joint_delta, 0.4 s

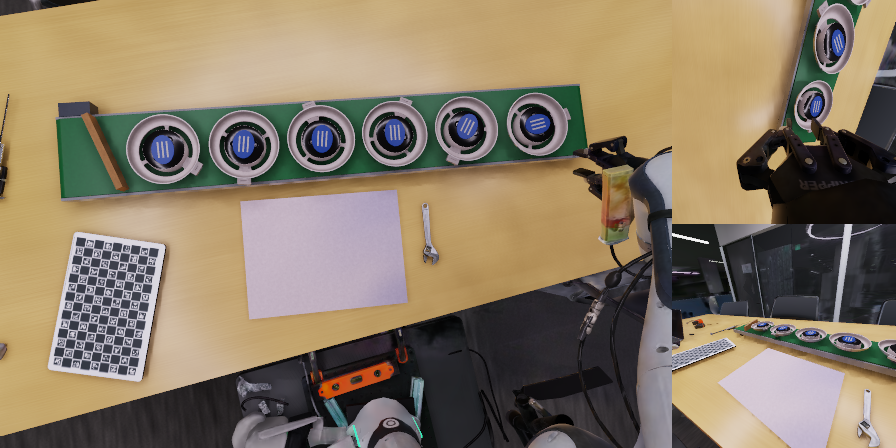R joints -38 24 -4 -98 34 134 11, 588 -424 163, 44 12 -89, 86 24 45, 40. Camera 459 171 893, 5 -10 -99, -8 -99 9

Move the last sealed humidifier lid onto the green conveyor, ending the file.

done
